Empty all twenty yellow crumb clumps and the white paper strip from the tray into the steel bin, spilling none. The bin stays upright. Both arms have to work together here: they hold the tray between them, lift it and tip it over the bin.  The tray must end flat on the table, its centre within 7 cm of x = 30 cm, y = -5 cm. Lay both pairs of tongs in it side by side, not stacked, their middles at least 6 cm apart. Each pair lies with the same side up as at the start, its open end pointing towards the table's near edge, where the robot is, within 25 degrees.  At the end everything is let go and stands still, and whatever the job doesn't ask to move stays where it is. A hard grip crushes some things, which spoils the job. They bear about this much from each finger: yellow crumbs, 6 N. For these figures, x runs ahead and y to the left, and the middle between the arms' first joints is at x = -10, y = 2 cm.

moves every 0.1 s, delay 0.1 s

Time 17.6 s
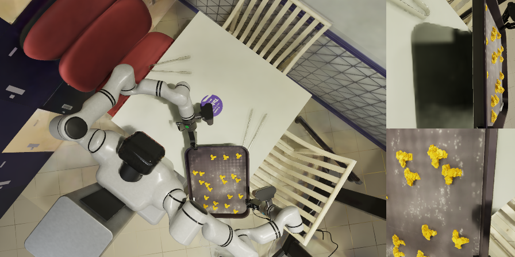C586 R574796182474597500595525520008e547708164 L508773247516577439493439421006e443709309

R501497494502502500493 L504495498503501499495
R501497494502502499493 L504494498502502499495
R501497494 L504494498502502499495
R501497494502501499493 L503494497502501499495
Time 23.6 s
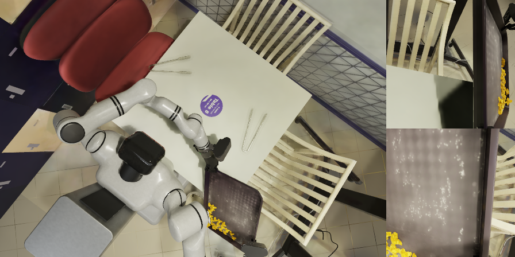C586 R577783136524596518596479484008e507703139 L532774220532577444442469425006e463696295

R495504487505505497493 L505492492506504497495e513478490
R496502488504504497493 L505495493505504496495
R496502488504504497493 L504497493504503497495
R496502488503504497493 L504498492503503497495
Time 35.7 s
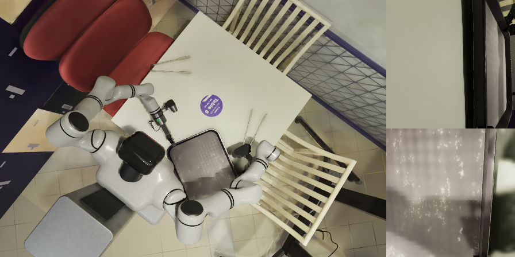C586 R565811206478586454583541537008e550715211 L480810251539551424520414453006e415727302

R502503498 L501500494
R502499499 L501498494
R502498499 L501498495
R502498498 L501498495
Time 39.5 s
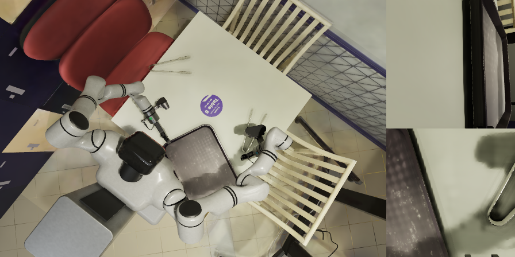C586 R572795237484596476597520514030e554706218 L472809256547549427523413456006e403726302

R505496532505507496500 L482501520500491501495
R505498533505508495500 L484501518501491500495
R506499535506510495500 L484501520501490500495
R504499531505508496500 L486502519500491501495
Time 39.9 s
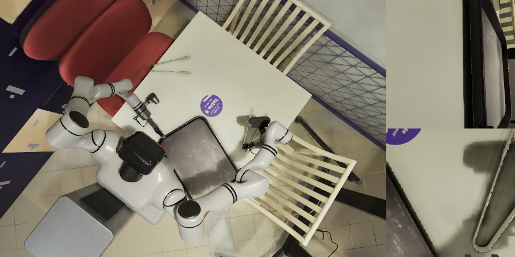C586 R575794252488598486599513503030e553705222 L465809263556549434529413460006e394725301

R504501530506509495500 L486502520500490501495
R505503534507511493500 L485501522500488500495
R503503521505507496500 L489502516501491501495
R501504515505507496500 L490502517501491501495
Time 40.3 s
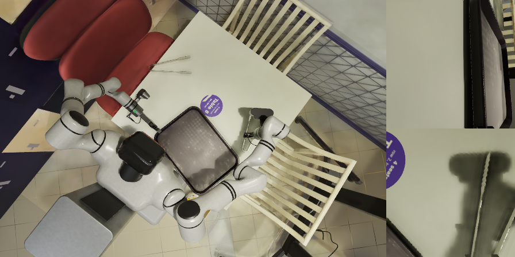C586 R577795264494600495599505491030e552706224 L460809270565549442534413464006e386724298

R503507517507512494500 L489501524500489500494
R501508510506510495500 L490502529500486501495
R500507502504507497500 L495502525500486501494
R500504498501503498500 L499502522500486501494
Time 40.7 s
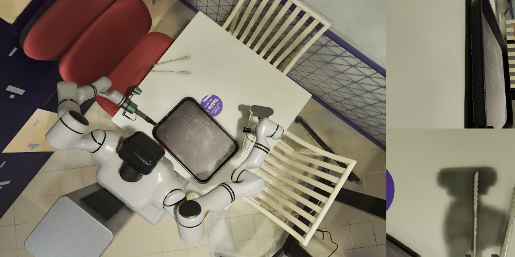C586 R577797269501600505597500477030e551710220 L457809279574549453539413471006e381723295

R500502498 L503502522501486501494
L507502520501487501494
L508502517500489501494
L507502513500492501494
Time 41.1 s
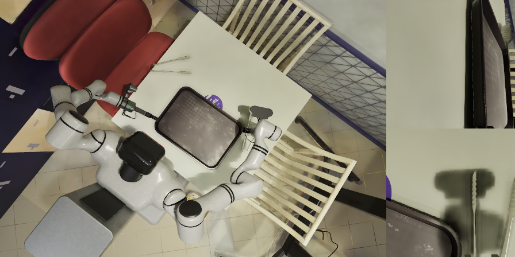C586 R577798269502600505597499477030e550711219 L460809287581550468545413478007e377723291

L507502510500493500494e498504490
L507502507500494500494e498504490
L506502505500495501494
L505502505500496501494
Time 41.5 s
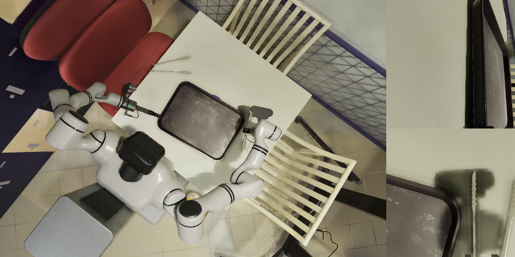C586 R577798269502600504597499477030e550711219 L463809289583549473546413481007e376724288

L503503505500497501494
L504503505500496500494
L505502506500495500494
L503502505500497501494
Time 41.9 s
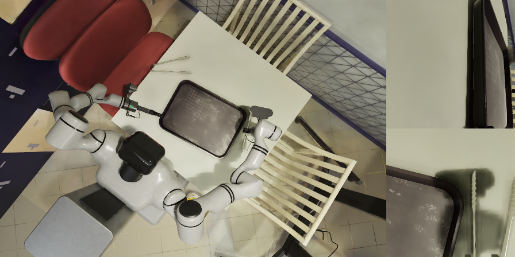C586 R577798268502600504597499477030e550711219 L464810290584549477546413483007e376724287

L501501504
L500501503
L500502502
L500502502
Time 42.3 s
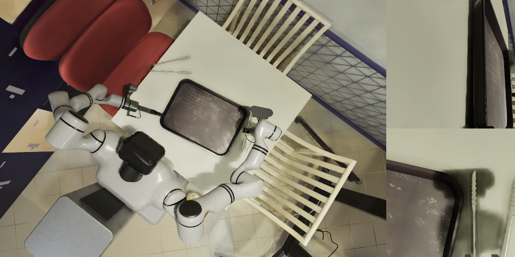C586 R577798268502600504597499477030e550711219 L465809291584549477547413484007e376724287

L499502502
L499502501
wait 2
L499501501500500500524
L500501500500500500524
L502498499500500499518
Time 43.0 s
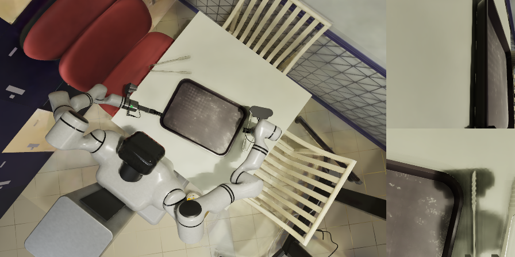C586 R577798268502600504597499477030e550711219 L464810291584550478548413484027e376724287

L501498499
hold
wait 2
L497498501
L494497501
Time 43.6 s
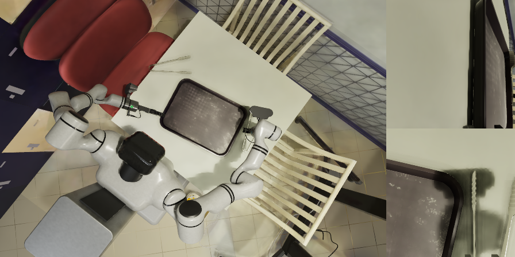C586 R577798268502600504597499477030e550711219 L464810291584550478547413484030e375724287

L488490505
L483484509501501500500
L485486515506506504500
L490488517510511507500
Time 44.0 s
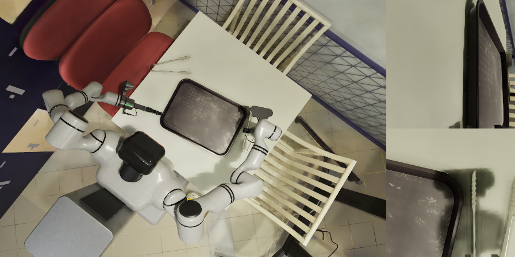C586 R577798268502600504597499477030e550711219 L459805294582552476548415480030e372719290

L495489522512514508500
L495491525512514509500
L499491528513514508500
L501491529513514508500
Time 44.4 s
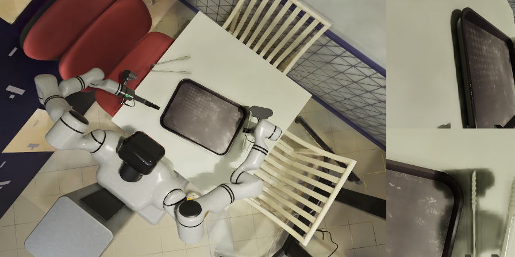C586 R577798268502600504597499477030e550711219 L457800305568567471551428454030e373707304

L504492531512514508500
L506492533512515507500
L507492534512515508500
L508493533512514508500
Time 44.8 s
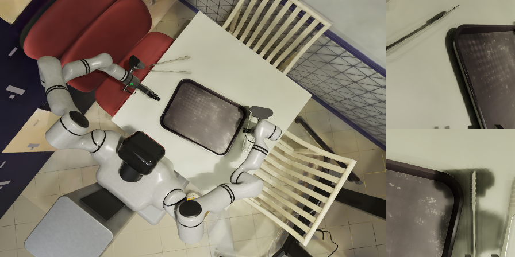C586 R577798268502600504597499477030e550711219 L459798316555578470548441435030e381700315

L510493534512514507500e529488519
L510494533512514508500e532490517
L512495531512514508500
L512496530511515507500
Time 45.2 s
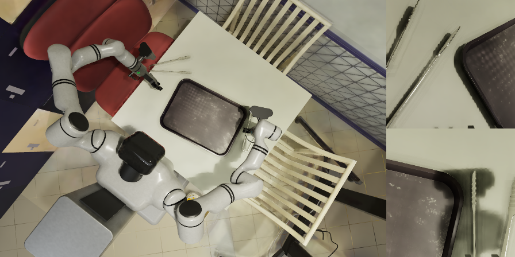C586 R577798268502600504597499477030e550711219 L462796331540588476539459417030e393695322

L512497529511514507500
L512498525511514508500
L508498513506509505500
L508499512506508504500
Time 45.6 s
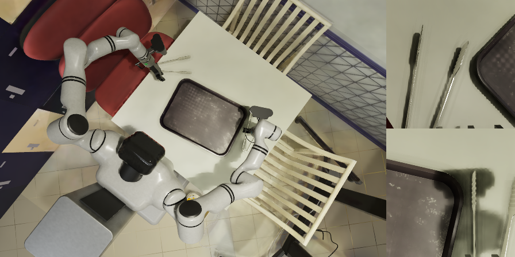C586 R577798268502600504597499477030e550711219 L466795342527595483526476406030e408691326

L505502515508510506500
L508500513507509504500
L506501509506508504500
L503502509506508505500
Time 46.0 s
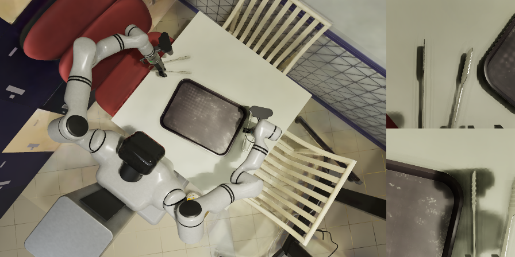C586 R577798268502600504597499477030e550711219 L467796347519598489517486402030e414690326

L505501508506508504500
L503501506505506503500
L503502505505507504500
L503503505507508505500
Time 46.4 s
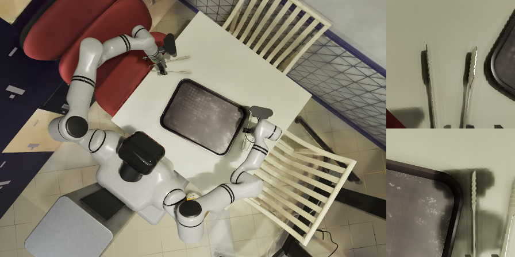C586 R577798268502600504597499477030e550711219 L468796350513599496507495400030e419690326

L504503505507509505500
L503501503504506503500
L502501502504505502500
L500503502505505503500
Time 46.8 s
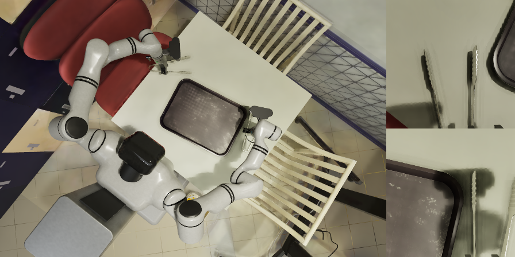C586 R577798268502600504597499477030e550711219 L469797352507600502498502400030e423689326

L501501501503503502500
L502500500
hold
hold
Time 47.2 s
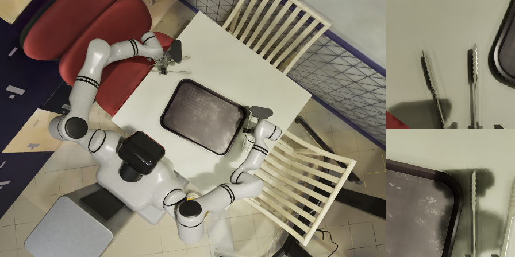C586 R577798268502600504597499477030e550711219 L469798352506600505495505400030e424689325

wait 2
R500506500 L501506500
R499511501 L501511500
R499518502 L501518499
R499520503 L500521500
R499517502500499500500 L500519498
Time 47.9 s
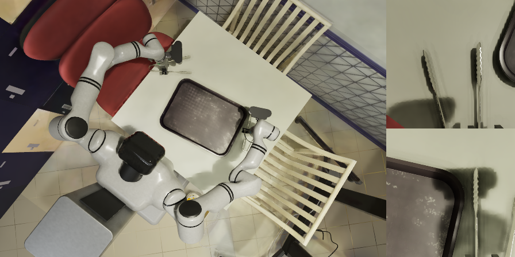C586 R577805268502600504597499476030e549712221 L469804353505600506495506400030e427693324

R500513503 L502515497
R501511503 L502513497
R500509502 L502511497
R500507502 L501509498
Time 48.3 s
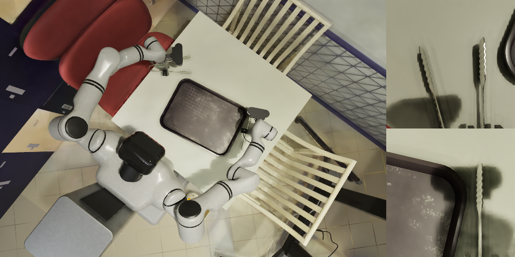C586 R577809269502600504597499477030e547712223 L470809353505600505495506400030e429698321

R500506502 L501507498
R500506503 L501507498
R499507503 L501508499
R499505503 L501507498
